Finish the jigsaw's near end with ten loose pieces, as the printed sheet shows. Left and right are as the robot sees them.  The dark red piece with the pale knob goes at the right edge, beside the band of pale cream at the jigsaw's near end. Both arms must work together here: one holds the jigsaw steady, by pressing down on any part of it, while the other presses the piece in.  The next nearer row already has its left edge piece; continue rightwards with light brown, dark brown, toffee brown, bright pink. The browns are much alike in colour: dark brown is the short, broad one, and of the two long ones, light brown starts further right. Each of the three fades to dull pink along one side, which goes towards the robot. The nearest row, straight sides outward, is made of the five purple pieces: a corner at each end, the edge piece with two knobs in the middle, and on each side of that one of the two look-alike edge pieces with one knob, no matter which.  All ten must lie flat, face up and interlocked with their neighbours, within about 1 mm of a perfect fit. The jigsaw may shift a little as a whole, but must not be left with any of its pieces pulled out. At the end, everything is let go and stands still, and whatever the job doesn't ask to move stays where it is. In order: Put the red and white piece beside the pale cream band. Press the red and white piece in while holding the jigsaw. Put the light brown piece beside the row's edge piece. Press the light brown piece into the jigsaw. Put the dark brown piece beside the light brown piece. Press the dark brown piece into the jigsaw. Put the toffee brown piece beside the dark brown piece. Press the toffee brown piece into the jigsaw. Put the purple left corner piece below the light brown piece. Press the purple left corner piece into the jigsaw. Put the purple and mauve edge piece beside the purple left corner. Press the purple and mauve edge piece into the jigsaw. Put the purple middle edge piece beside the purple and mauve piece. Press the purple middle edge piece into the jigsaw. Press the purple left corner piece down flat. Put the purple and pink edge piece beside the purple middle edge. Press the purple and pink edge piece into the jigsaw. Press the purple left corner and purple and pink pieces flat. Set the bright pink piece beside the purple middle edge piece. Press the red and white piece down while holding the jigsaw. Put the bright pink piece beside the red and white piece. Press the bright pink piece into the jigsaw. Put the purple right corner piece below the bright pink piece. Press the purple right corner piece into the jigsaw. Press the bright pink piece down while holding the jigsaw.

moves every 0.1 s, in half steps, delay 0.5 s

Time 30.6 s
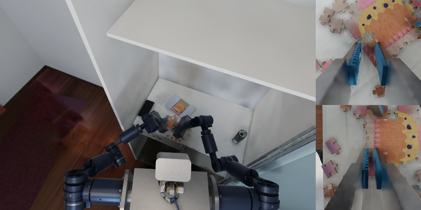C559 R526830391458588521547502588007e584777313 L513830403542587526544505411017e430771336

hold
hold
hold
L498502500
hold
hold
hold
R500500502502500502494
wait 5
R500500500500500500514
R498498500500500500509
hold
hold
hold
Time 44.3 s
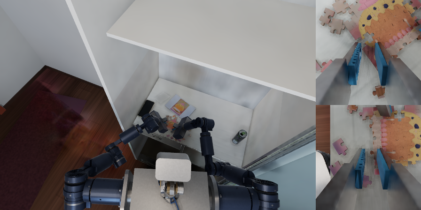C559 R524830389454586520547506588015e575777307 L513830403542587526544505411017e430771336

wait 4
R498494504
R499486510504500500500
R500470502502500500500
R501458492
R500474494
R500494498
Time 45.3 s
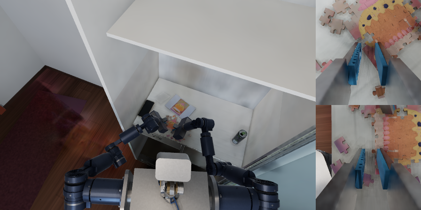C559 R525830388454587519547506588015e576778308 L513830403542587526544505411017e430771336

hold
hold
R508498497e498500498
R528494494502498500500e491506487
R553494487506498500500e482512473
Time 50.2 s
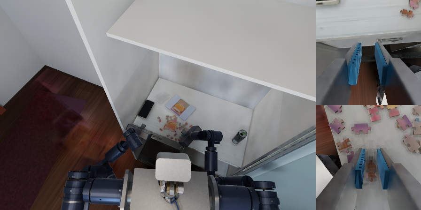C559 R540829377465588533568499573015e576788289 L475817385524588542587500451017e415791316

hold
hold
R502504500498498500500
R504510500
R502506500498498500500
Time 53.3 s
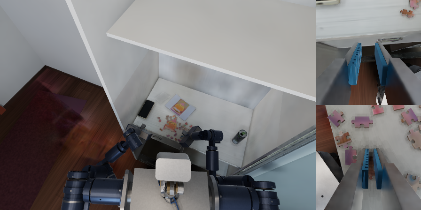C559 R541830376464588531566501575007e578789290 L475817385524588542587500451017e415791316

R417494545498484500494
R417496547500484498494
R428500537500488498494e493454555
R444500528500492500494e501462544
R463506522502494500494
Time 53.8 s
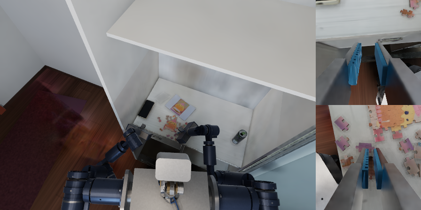C559 R532826383462588528560501580007e576784298 L475817385524588542587500451017e415791316

R475512514
R488510507500498500494
R498506504e515496513
R502504502e515500511
hold
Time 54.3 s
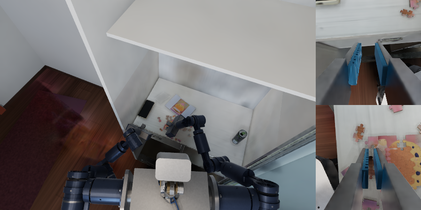C559 R513826392460588523551500586007e572772311 L475817385524588542587500451017e415791316

hold
hold
R498502504500498500494
R498504506498496500494
R500502506
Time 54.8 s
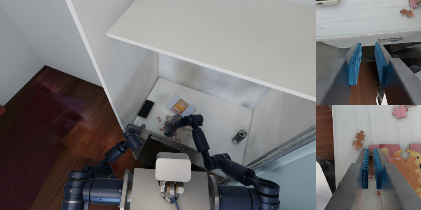C559 R511828393459588523549500587007e572769314 L475817385524588542587500451017e415791316

R500502506
R500502504
Re515500509
Re515500509
hold
hold
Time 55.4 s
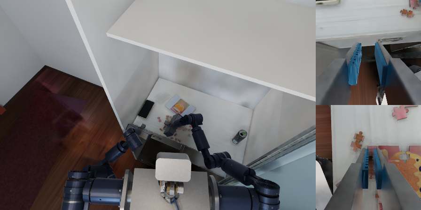C559 R510829394459588522548501588007e573768316 L475817385524588542587500451017e415791316

hold
hold
hold
R500498500500498500514
R498498500500500500509
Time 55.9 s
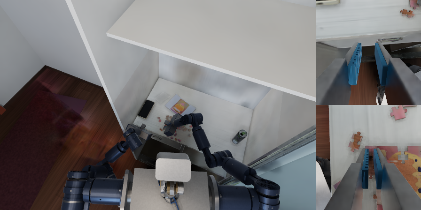C559 R511829395459588522548501588007e574768317 L475817385524588542587500451017e415791316

hold
hold
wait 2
R493494490494500502500
R487490479488498505500
R493498486494500502500
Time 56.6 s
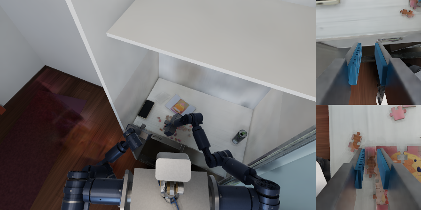C559 R511829395459588522548501588016e574767317 L475817385524588542587500451017e415791316

R498506496
R500506498
hold
hold
hold
R498500498
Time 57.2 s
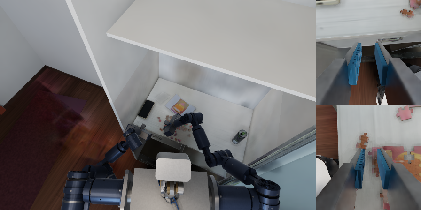C559 R510828393457589518548505588016e574767318 L475817385524588542587500451017e415791316

R496502496
R498502496
hold
hold
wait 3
R498502500
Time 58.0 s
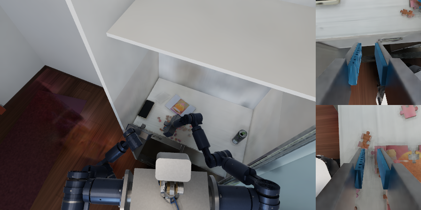C559 R509829392457589518548506588016e574767317 L475817385524588542587500451017e415791316

R500504498
R502504498
R500504500
R500504500
hold
R500504500
R500504500
hold
R500502500
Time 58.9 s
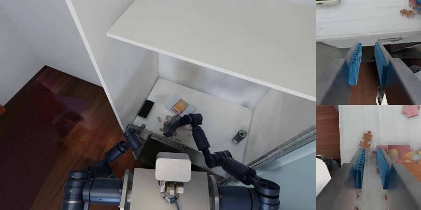C559 R509830392457589518548506588016e574768316 L475817385524588542587500451017e415791316

R500504498
hold
R500502500
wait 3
R500494504
R499488508502500502500
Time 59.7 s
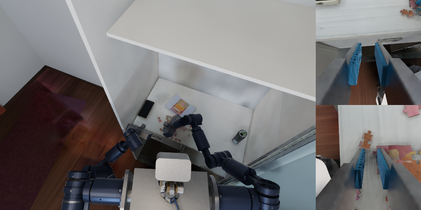C559 R509830392457588518548506588016e574768316 L475817385524588542587500451017e415791316

R500472500
R501458492498500500500
R502474496
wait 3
R502500496500498500500e500504496
R509498485502494500500e497514484
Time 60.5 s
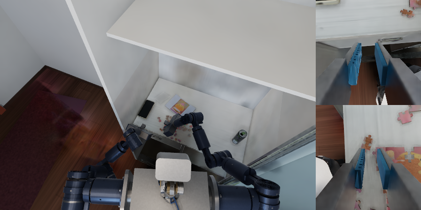C559 R509825391457588518548506588016e574768316 L475817385524588542587500451017e415791316

R520496473504488502500e494530468
R534496462504486502500e493538456
R547500451504486500500e491540450
R555500448504488500500e491540446
R557504448502492498500e493534448
R549506455502494498500e493526458
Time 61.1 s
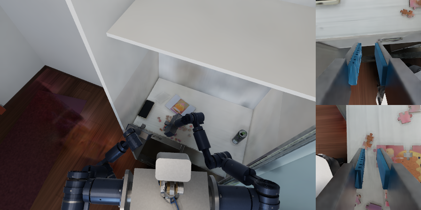C559 R511823390456588518544504590016e573770314 L475817385524588542587500451017e415791316

R530504472e496516472
R511502489e497504490
R502502498
hold
hold
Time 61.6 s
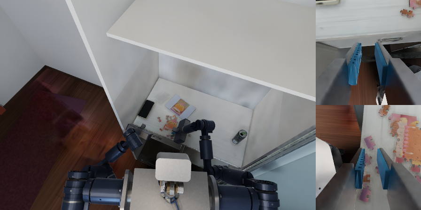C559 R524823377454587516533500594016e571779302 L475817385524588542587500451017e415791316

hold
R502514500498502500500
R502528502496506500500
R502522500
R500510498500498500500e522510505
R500504500e522508507
hold
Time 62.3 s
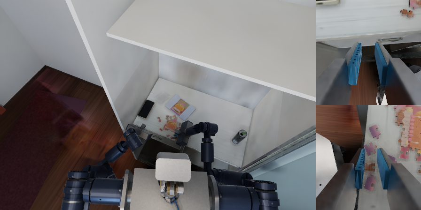C559 R527824375454588515533501594016e571781299 L475817385524588542587500451017e415791316

hold
hold
R502508500502500498505
R502516498502498496505
R500514498
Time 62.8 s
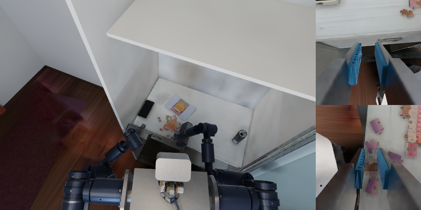C559 R527828374454588514534503594016e573782299 L475817385524588542587500451017e415791316

R500508500
Re516506503
R502502500e518508503
hold
hold
hold
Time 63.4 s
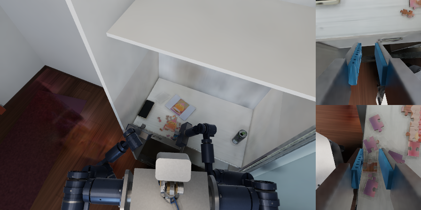C559 R527830374455588515534501594020e574783298 L475817385524588542587500451017e415791316

hold
R500500500502500498479
R500500500502500498479
R498500498500500500489
R500500500500500500489
R500500500500500500489
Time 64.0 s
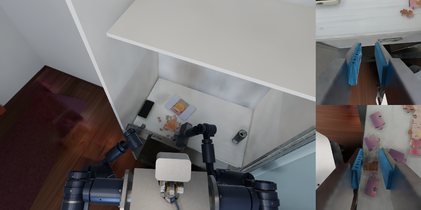C559 R527831374455588515533501594020e576784299 L475817385524588542587500451017e415791316

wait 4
R498494504
R497486510504500502490
R503480512502514502490
R511480511498528500490
R517486513498542500490
R521490517498554500490e490508471
R523498517500556500490e492510470
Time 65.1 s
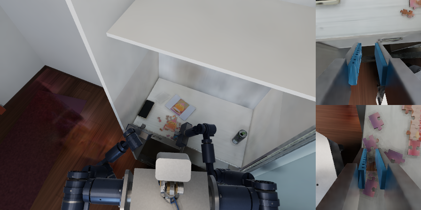C559 R527830375456588515533500594012e576784299 L475817385524588542587500451017e415791316

R525502518502556500490
R525504516500556500490
R521500517500556500490
R515502513504546500490e501504488
R511504511506536500490e518512493
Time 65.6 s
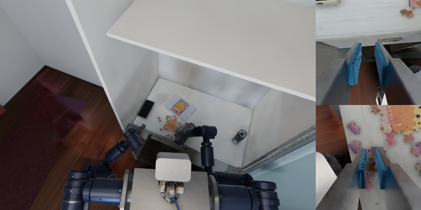C559 R531826379464588530566501575012e572784294 L475817385524588542587500451017e415791316

R508512507504522498490
R508516503500514500490
R504512500e521508511
R502508500498498500490e531512518
R504504502
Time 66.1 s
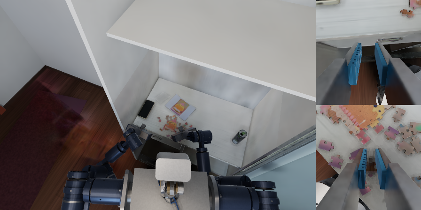C559 R536826384483587545594501534012e568784287 L475817385524588542587500451017e415791316

hold
hold
hold
R500504498
R502506498498500498490
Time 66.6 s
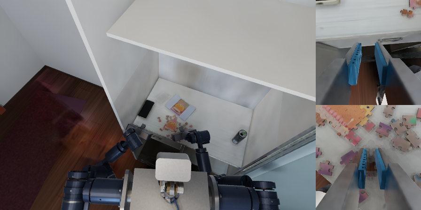C559 R538829385487587547597501525012e571786288 L475817385524588542587500451017e415791316

R502504498
R500504498498500500490e519504513
R500504500e523506515
R502502500
hold
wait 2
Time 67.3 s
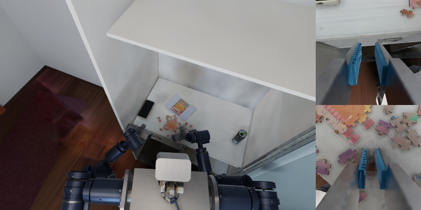C559 R538830384488588546597500526012e572786288 L475817385524588542587500451017e415791316

hold
R500500500498500500514
R500500500498500500510
hold
hold
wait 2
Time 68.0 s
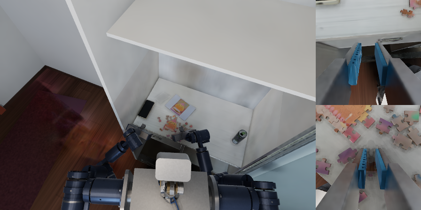C559 R538830384488588546597500526012e574786290 L475817385524588542587500451017e415791316

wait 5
R500494506502500500500
R499486510504502502500
R500448502502500500500
R501414492498500498500
R500444496e500486526
R498486500e511500513
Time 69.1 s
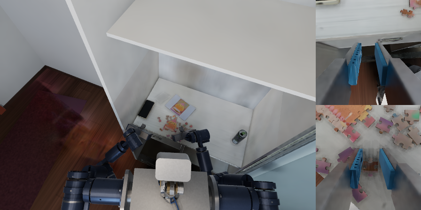C559 R538830384488588545597500526022e574786291 L475817385524588542587500451017e415791316

hold
hold
hold
R502500500500498500500e500500502
R502502502498494498500e500498504
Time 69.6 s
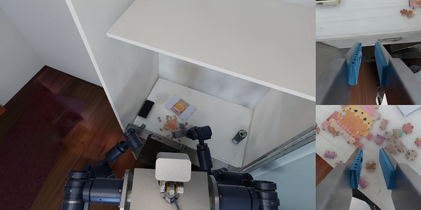C559 R538818384488588546597500525022e573783295 L475817385524588542587500451017e415791316

R504508502496492496500e499496508
R508508501496486494500e501496510
R510510503494482492500e501494514
R510512503493480490500e499490516
R510512501493474490500e499490516
R510514501491472491500e499488520
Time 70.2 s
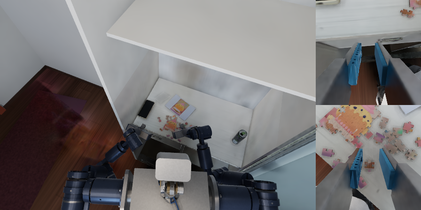C559 R538819384488589544596499528022e573783295 L475817385524588542587500451017e415791316

R508512501490470493500e498486524
R508510501490466493500e498484524
R506510500490462495500e500484524
R504508498490460497500e500484524
R502506496492460499500e500484524
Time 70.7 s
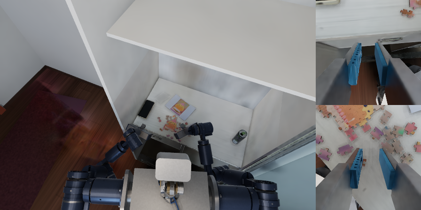C559 R541822385488592536588493548022e573781299 L475817385524588542587500451017e415791316

R500502496492458503500e500482524
R498500494492458504500e500480524
R494496494494458504500e500480524
R490494493494458506500e500480524
R488492493497458510500e499480522
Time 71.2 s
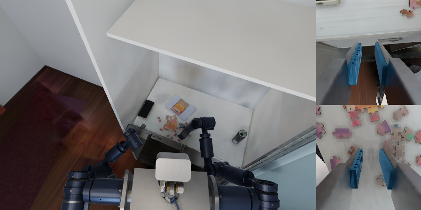C559 R543825384483596521565495576022e573777306 L475817385524588542587500451017e415791316

R488488493499460512500e499482520
R485486491499462512500e499482520
R484484493501464514500e499482518
R486484493501466514500e501482516
R486484493501470514500e501484516
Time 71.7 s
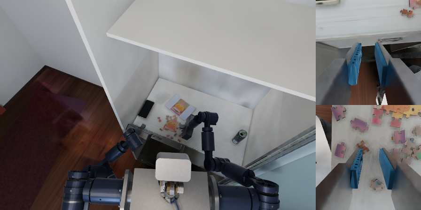C559 R542825382473596506528502596022e573771313 L475817385524588542587500451017e415791316

R486484495503474512500e501486512
R488486495503478510500e501490508
R490488497503482510500e500492506
R494490498503488508500e500494504
R496494498502494504500e500498502
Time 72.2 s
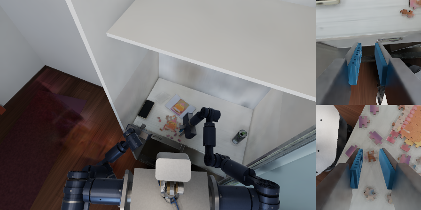C559 R538822380461592494493504600022e573766318 L475817385524588542587500451017e415791316

Re500500500
hold
hold
hold
hold
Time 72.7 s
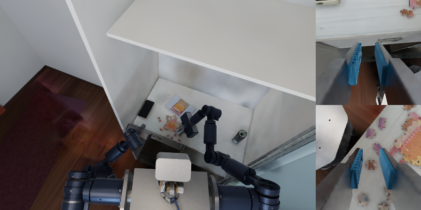C559 R535818379455589488476501597022e573764320 L475817385524588542587500451017e415791316

R500524500
R500546502
R500544498502502502500
R500536496
R500522498e516518493
R502510500e516510501
R502504500
hold
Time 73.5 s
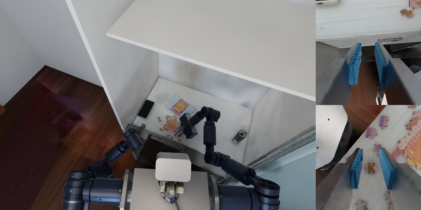C559 R534824378454588488475500597022e573765320 L475817385524588542587500451017e415791316

hold
hold
R502508504498500500494
R502518506498500498494
R502514504
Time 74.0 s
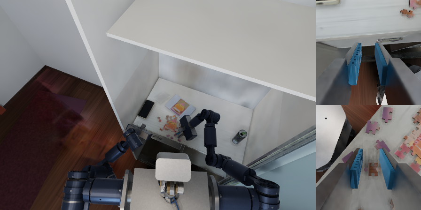C559 R534828378454588489476499597022e575768318 L475817385524588542587500451017e415791316

R502506502
hold
R500502502
Re510498507
Re510500505
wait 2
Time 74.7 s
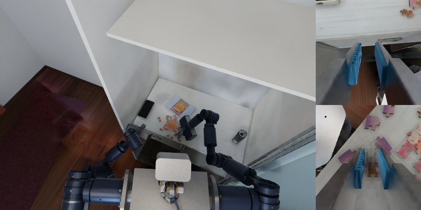C559 R534831378454588488476501597017e576768319 L475817385524588542587500451017e415791316

hold
R500500500498500500484
R500500500498500500484
R502498500500500500494
R500500500500500500494
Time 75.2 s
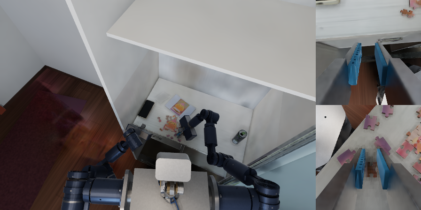C559 R534831378454588488476500597015e577768319 L475817385524588542587500451017e415791316

R500500500500500500494
hold
hold
hold
hold
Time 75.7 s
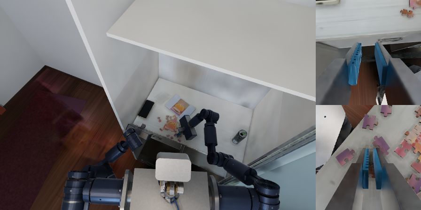C559 R534831379454588488475500597007e577767320 L475817385524588542587500451017e415791316

R498494506
R499486512502500500494
R485478517502516500494
R471472520500532500494
R456482529500546500494
R442492536500560500494
R440496536502562500494e463512460
R442500534502560500494e474512464
R456502527504550502494
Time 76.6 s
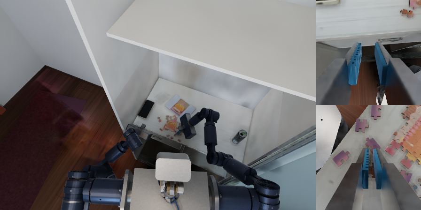C559 R534828381454588491481500598007e577767320 L475817385524588542587500451017e415791316

R467502522506540502494
R477508513504526500494
R486514507502514500494e520516499
R494510502500504500494e537520512
R502508498498496498494
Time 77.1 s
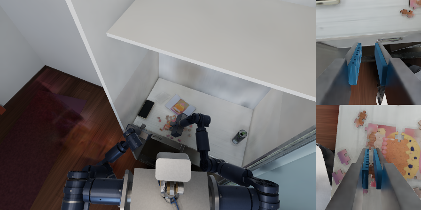C559 R519826391457588519539500592007e566768311 L475817385524588542587500451017e415791316

R504506500
hold
hold
hold
R502504498500494502494
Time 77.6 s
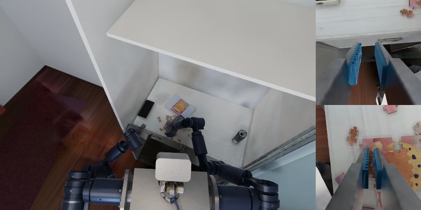C559 R514828394461588528555498584007e565771307 L475817385524588542587500451017e415791316

R502506498498490504494
R502506498496494502494
Re525506514
Re523508509
hold
hold
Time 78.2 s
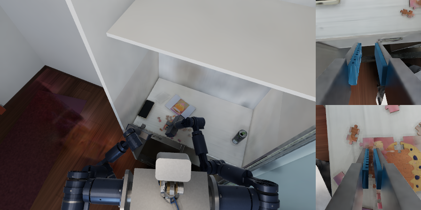C559 R514829394459588526551499586007e567771308 L475817385524588542587500451017e415791316

hold
hold
hold
hold
R498500498
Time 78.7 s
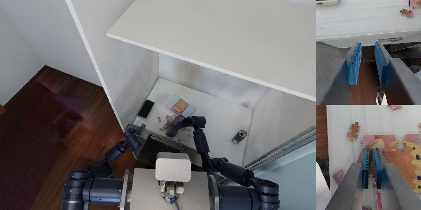C559 R515829394459588524550500587007e570771311 L475817385524588542587500451017e415791316

hold
Re510504503
Re510504503
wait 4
R500500500500500500514
R500498500500500500510
